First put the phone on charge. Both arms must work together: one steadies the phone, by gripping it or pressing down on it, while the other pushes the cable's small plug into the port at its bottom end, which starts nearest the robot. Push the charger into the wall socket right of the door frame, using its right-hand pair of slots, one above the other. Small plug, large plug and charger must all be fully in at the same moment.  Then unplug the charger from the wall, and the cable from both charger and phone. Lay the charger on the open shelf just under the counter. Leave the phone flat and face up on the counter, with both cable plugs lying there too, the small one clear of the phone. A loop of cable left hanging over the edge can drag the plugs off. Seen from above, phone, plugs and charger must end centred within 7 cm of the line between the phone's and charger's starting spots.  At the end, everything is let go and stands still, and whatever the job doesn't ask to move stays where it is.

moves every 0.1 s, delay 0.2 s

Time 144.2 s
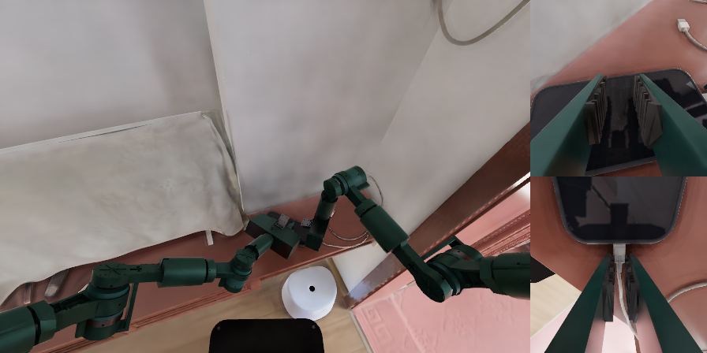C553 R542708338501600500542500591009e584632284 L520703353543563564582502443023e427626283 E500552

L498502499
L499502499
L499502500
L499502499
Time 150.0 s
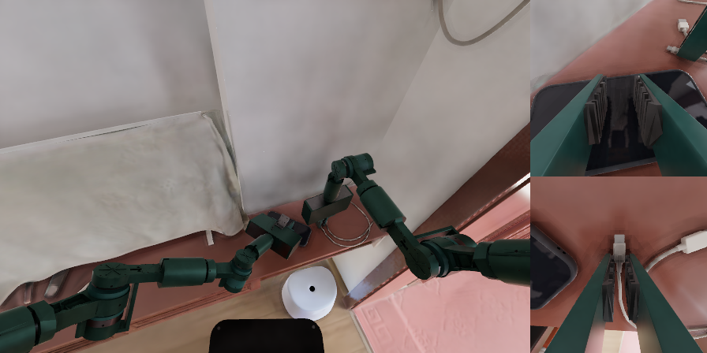C553 R549709353501600499592500540013e580626292 L520703352543563564582501443023e427626283 E500552

L499502499
L499502499
L498502500
L499502500
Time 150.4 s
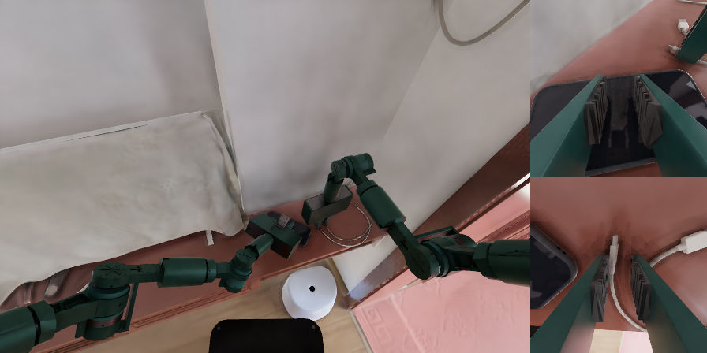C553 R549709353501600499592500540019e580626292 L520703352543563564582501443023e427626283 E500552

R500495500 L499499499
R500489500 L499494499
R500487500500500500530 L498492500
R500487500500500500530 L498492501
R500487500500500500521 L500492501
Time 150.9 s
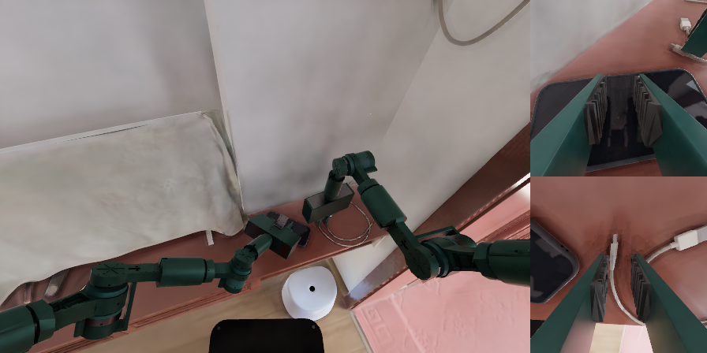C553 R549705353501600499592500540028e580626292 L519702352542564564583501444023e425627284 E500552

R500487500500500500510 L500492501
R500487500 L500491500e495496510
R500487500 L500491500e495496511
R500493500 L499495501
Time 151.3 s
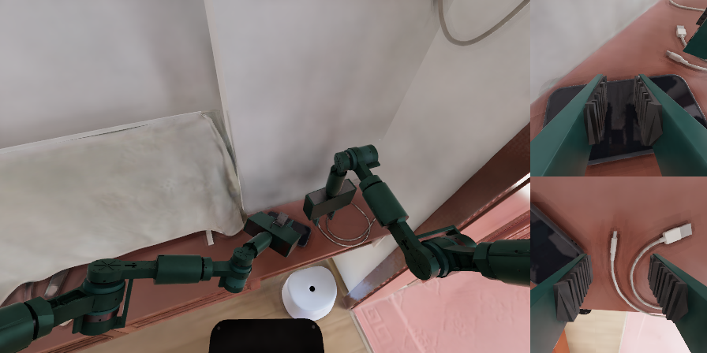C553 R550699353501600499592500539050e580626292 L519698352542565564583501444023e423626286 E500552

Re505501502
Re505501501
hold
hold
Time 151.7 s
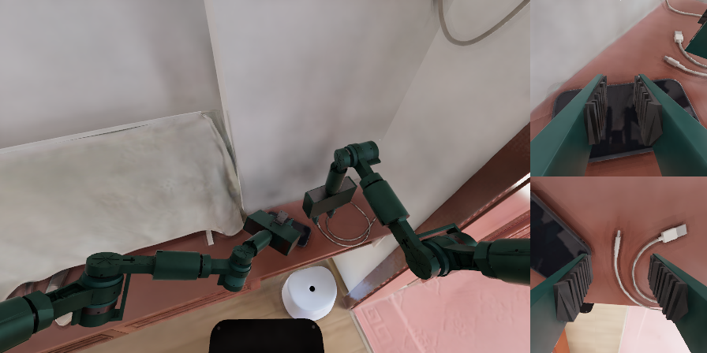C553 R548697353500600499592500540050e580626292 L519697352542564564583500444023e422626288 E500552

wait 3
L499500497501501500500e497502499
L495497490503501500500e489507497
L489493482505501499500e478512494
L484486475508502497500e469516491
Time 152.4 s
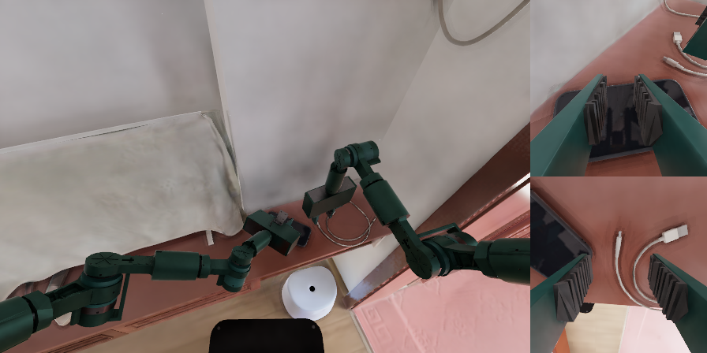C553 R548697353500600499592500540050e580626292 L518696350543563565582502443023e419627287 E500552

L480479473509501495500e464516488
L478472474509500493500e464515486
L478469477508499492500e467512486
L481472481507498493500e474509489
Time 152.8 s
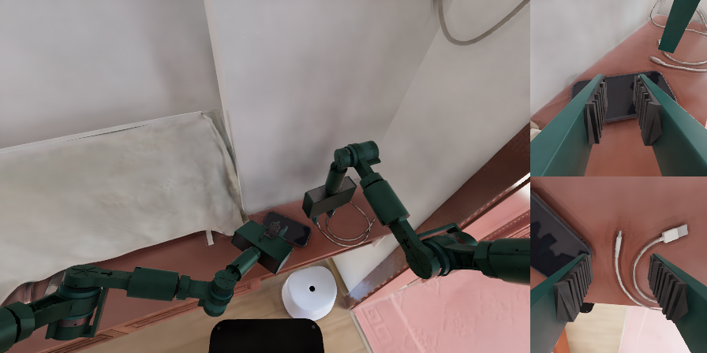C553 R548697353500600499592500540050e580626292 L510684338549549572582503442023e406633282 E500552

L487482489504498496500e485505493
L495494496e494502497
hold
hold
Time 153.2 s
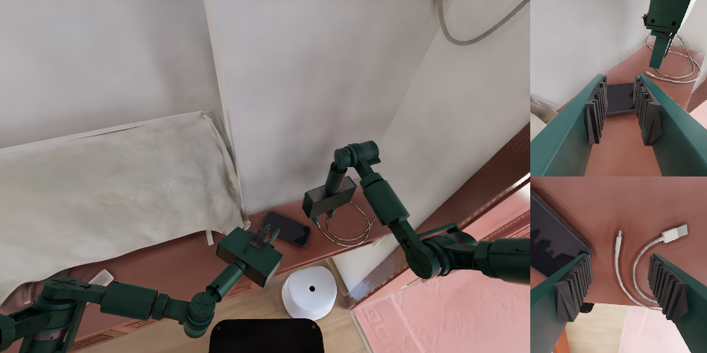C553 R548697353500600499592500540050e580626292 L506678333550543575583501444023e399635279 E500552

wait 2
R503500500501500499500e502502498
R510500501504501496500e507506495
R518498500507501492500e514510491
R523496497510501489500e520513488
